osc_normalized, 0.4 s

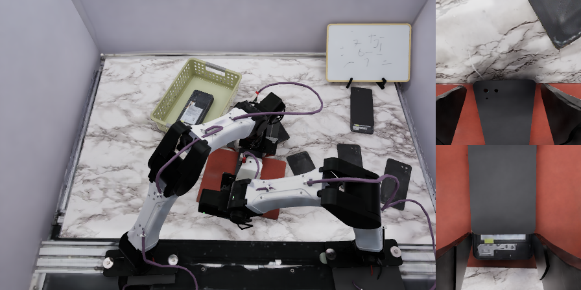R 178 13 26, 68 -17 -71, -24 -97 -1, 76. L 333 -25 30, 34 -8 -94, -24 -97 0, 92. Camera -155 76 940, 49 0 -87, -3 -100 -2

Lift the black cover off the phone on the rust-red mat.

[-0.005, 0.003, 0.003, -0.002, 0.004, 0.005, -0.34, 0.000, 0.000, -0.012, 0.000, 0.000, 0.000, -1.00]
